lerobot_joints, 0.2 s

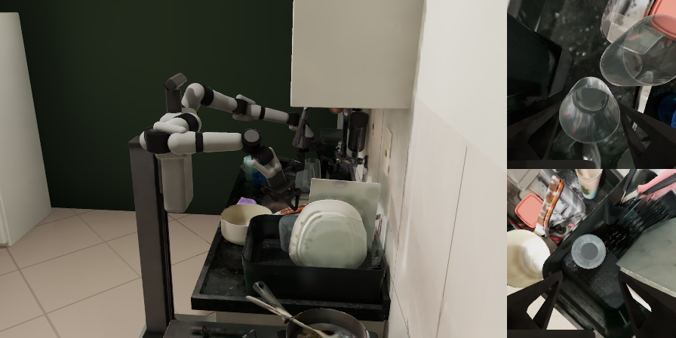R joints -24 92 -6 -118 44 51 -55, 454 -368 223, 29 29 -91, 70 -71 0, 89. L joints -56 42 -42 -45 4 8 -73, 555 393 97, 15 -30 -94, -90 -44 0, 89. Camera 499 -1749 847, -10 93 -34, 99 11 0
{"right_j1.pos": -24.0, "right_j2.pos": 92.4, "right_j3.pos": -6.1, "right_j4.pos": -118.0, "right_j5.pos": 44.4, "right_j6.pos": 50.6, "right_j7.pos": -55.0, "right_grip.pos": 99, "left_j1.pos": -56.0, "left_j2.pos": 41.5, "left_j3.pos": -41.9, "left_j4.pos": -44.6, "left_j5.pos": 3.7, "left_j6.pos": 7.6, "left_j7.pos": -72.6, "left_grip.pos": 99}

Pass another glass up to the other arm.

{"right_j1.pos": -24.2, "right_j2.pos": 93.0, "right_j3.pos": -6.2, "right_j4.pos": -118.1, "right_j5.pos": 45.0, "right_j6.pos": 50.4, "right_j7.pos": -55.5, "right_grip.pos": 100, "left_j1.pos": -55.9, "left_j2.pos": 41.1, "left_j3.pos": -41.9, "left_j4.pos": -44.4, "left_j5.pos": 3.4, "left_j6.pos": 7.7, "left_j7.pos": -72.6, "left_grip.pos": 100}
